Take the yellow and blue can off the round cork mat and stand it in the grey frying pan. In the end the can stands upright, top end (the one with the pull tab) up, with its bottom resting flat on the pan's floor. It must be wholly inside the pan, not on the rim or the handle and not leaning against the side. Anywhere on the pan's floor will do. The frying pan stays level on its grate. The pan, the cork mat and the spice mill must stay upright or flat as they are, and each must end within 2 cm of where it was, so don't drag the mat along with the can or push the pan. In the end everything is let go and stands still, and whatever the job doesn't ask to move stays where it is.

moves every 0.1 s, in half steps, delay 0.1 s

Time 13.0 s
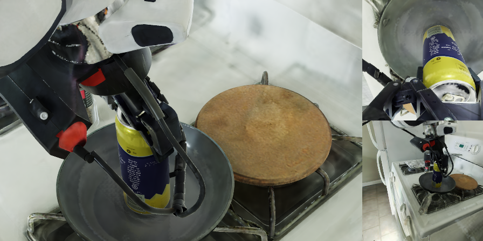C544 R492614356521596516438500578058e399519263

R499504497497500501530
R499504497497500501530
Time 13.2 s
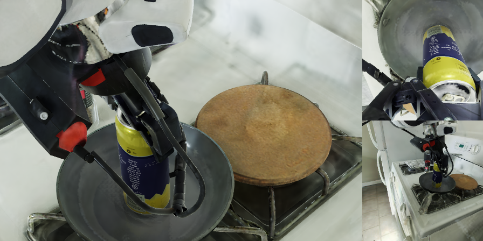C544 R492615356521596516438500578062e399519263

R500502500499500502523
R501492509502500501510
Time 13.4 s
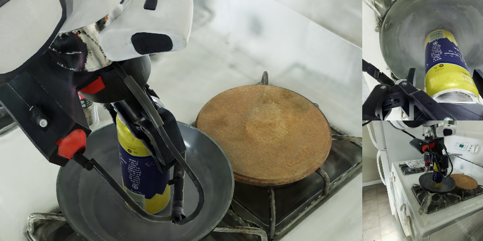C544 R492616355520597515438501578083e399519263

R503488511
R503488511
